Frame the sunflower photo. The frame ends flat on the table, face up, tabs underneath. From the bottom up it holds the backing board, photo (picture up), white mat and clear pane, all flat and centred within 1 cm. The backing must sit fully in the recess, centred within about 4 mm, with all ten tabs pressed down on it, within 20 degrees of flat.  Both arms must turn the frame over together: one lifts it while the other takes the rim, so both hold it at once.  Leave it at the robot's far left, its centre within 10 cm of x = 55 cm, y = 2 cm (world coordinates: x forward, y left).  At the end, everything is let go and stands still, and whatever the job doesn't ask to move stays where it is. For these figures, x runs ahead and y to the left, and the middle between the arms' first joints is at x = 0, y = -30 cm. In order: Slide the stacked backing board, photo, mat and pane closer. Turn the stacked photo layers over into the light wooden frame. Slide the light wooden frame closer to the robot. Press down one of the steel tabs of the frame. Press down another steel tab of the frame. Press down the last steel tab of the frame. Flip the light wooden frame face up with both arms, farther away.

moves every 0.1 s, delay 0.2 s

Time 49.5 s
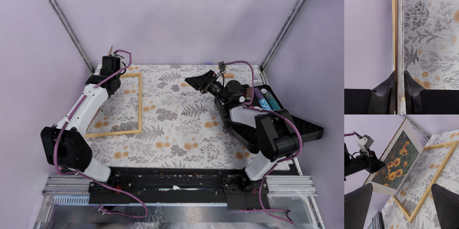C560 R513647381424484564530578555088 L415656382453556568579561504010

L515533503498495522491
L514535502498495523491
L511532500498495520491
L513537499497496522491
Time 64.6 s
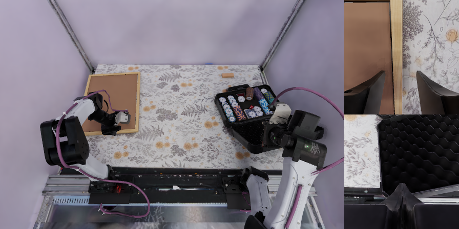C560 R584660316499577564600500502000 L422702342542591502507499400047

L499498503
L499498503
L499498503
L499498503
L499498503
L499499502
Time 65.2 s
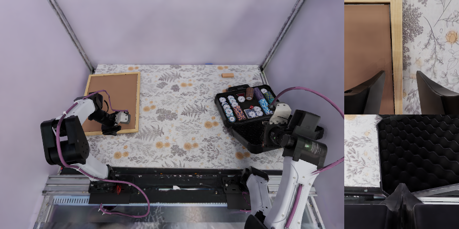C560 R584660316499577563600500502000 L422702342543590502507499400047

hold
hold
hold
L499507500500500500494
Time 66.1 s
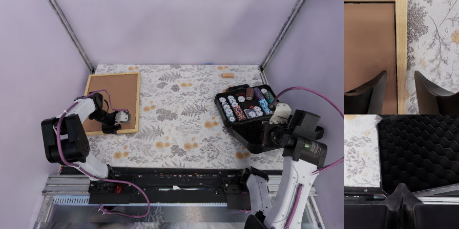C560 R584660316499577563600500502000 L422704344543590503507499400041

L501514493
L501514493
L501514492
L501514492
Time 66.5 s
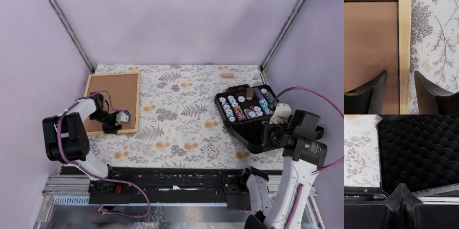C560 R584660316499577563600500502000 L421706345543590503507500400041

L501515492
L501513492
L501513492
L501513492498500500460
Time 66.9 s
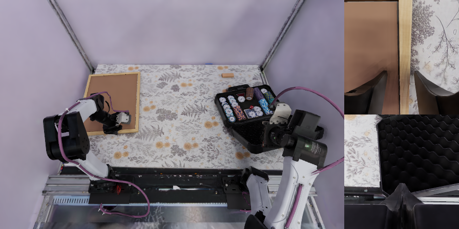C560 R584660316499577563600500502000 L421707345543590504507501400041

L501513491498500500460
L501513489497500500474
L500512493498500500486
L500512493498500500486
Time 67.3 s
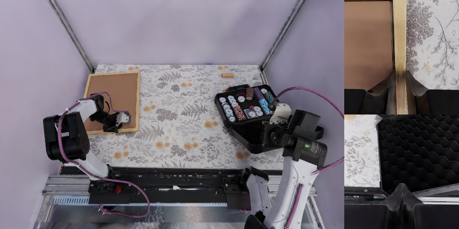C560 R584660316499577563600500502000 L422707344544590503507500400015

L500512493498500500486
L500512493
L500512493
L500512493
L500512493
L500512493
L500512493
L500512493
L500512493
L500503493
L500493493
L514492493498496501490
L527491494499492501490
L540491495499487501490
L549492494499484500490
L538494496500486500490
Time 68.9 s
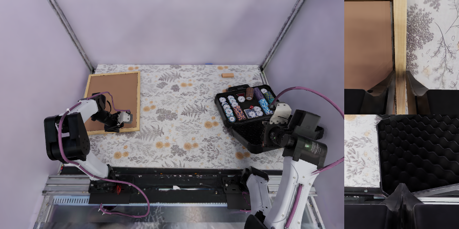C560 R584660316499577564600500502000 L425707345543590504510500401016

L536497498500485500490
L537498501501483500490
L536498501501483500490
L539496501501481500490
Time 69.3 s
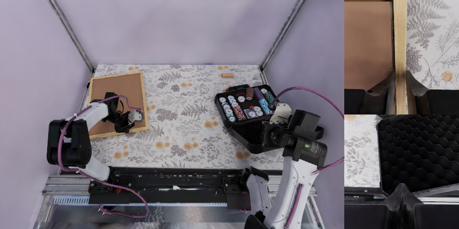C560 R584660316499577564600500502000 L439706344542590507520498402016

L540496503501480500490
L539496504501479501490
L540496505501478501490
L541497508501477501490
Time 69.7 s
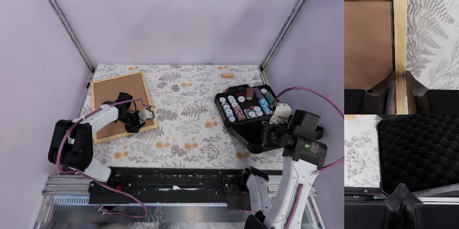C560 R584660316499577564600500502000 L451705344541590511530498405016

L540497510501477500490
L542496514502476500490
L543495516502474500490
L542494516502474500490
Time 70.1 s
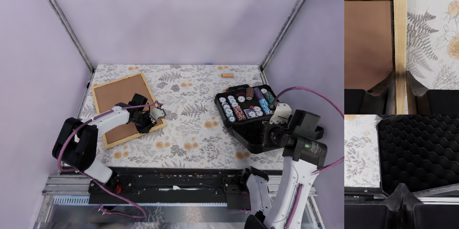C560 R584660316499577564600500502000 L464706344538591516542498409016

L543493518503473500490
L544493518503473499490
L541492518504474499490
L542492519504473499490
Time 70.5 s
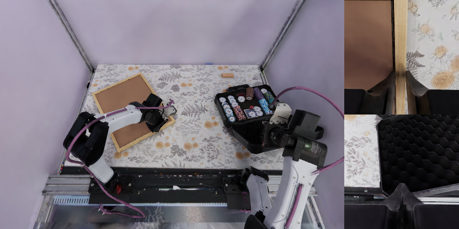C560 R584660316499577564600500502000 L478706347534592521557498418016

L544491519504473499490
L540490518505474499490
L540490516504475499490
L540490514504474499490
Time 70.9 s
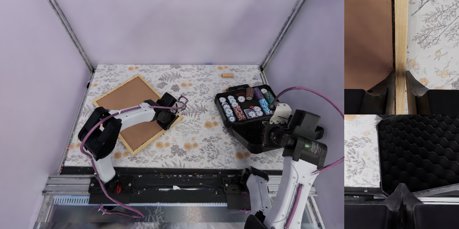C560 R584660316499577564600500502000 L490707350529592526568499427016

L535490513504477499490
L537490513505476499490
L538490511505476499490
L530489511505479499490
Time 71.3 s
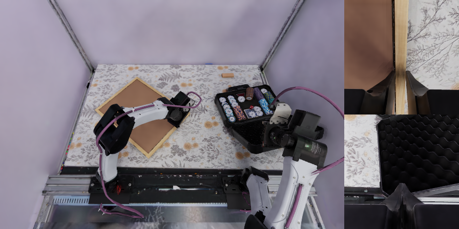C560 R584660316499577564600500502000 L502707353525592530579499438016

L532489510505479499490
L533489508505478500490
L538488509505476499490
L540489507506477500490
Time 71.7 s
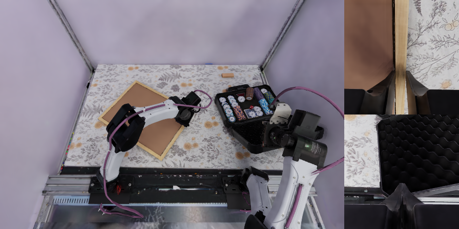C560 R584660316499577564600500502000 L513707355519593533587499451016

L536489502505479500490
L534487502505479500490
L530487500505481500490
L526487499506482500490
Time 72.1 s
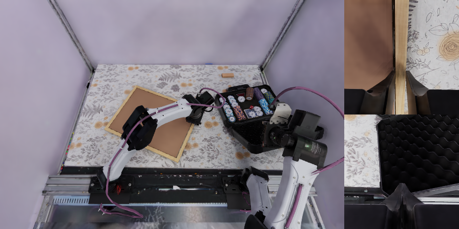C560 R584660316499577564600500502000 L526707356514593535593500464016

L516488498506486500490
L514488497506487500490
L513487498506488500490
L514486501506489500490
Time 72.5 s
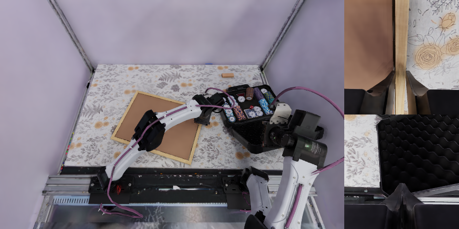C560 R584660316499577564600500502000 L533707355511593536596500472016

L512489500506490500490
L510490498506492500490
L509490497506492500490
L510489497506493500490
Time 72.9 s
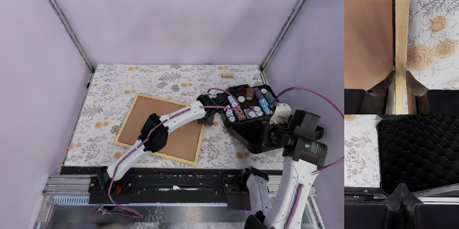C560 R584660316499577564600500502000 L537707355508593536597500477016

L510489498507493500490
L507492499507494500490
L504493500506494499490
L503493501506494499522
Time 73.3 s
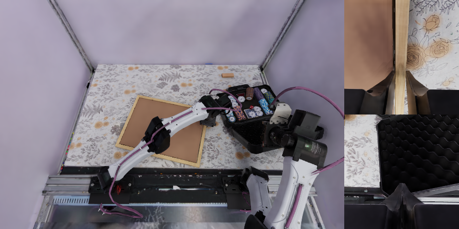C560 R584660316499577564600500502000 L539708354507593537598501479016

L503493501506495499522
L503493501506495499520
L500493501506497501500
L498493502506497502500
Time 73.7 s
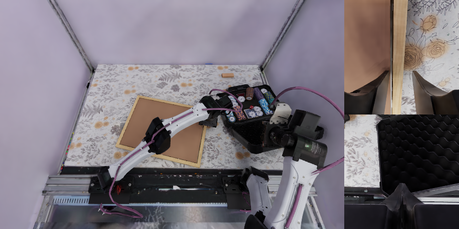C560 R584660316499577564600500502000 L540708353508593537598499481036

L498493502506497502500
L498493502505498502500
L498493502504499501500
L498493502
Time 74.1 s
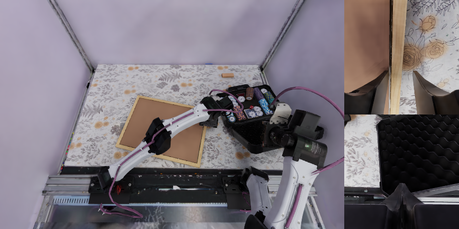C560 R584660316499577564600500502000 L541708353507592539598500482036

L498494502
L500494503
L501495502
L503494502
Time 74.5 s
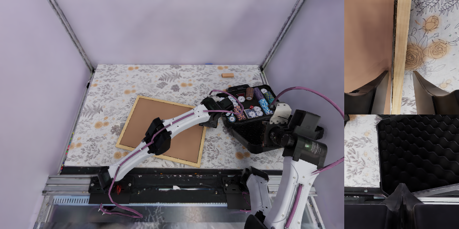C560 R584660316499577564600500502000 L540707353505591541599503483036

L503495502
L503495502
L503495502
L503495501
L503495501
L503497500
L502498500
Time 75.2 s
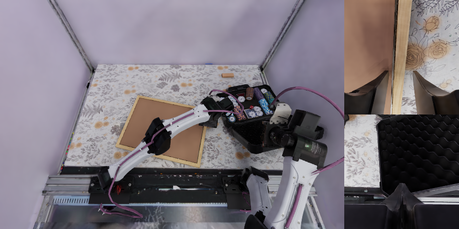C560 R584660316499577564600500502000 L540707354505591542599502483036

hold
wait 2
L497482492503504499500
L492465484507507498500
L474464489507516498500
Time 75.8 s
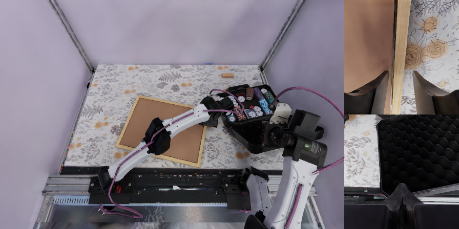C560 R584660316499577564600500502000 L540706354505590542599502483036

L466467500507524497500
L456486516505530497492
L450507526502533499492
L442521532500534502490
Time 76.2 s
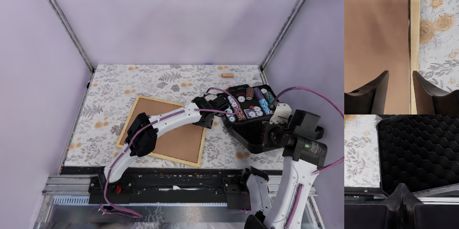C560 R584660316499577564600500502000 L530693348513589544595502469036

L441523529499536503500
R482513500499488499500 L445518524499539502493
R463526501498476498500 L447512521499541500500
R448538500497466497500 L446511519499542500493
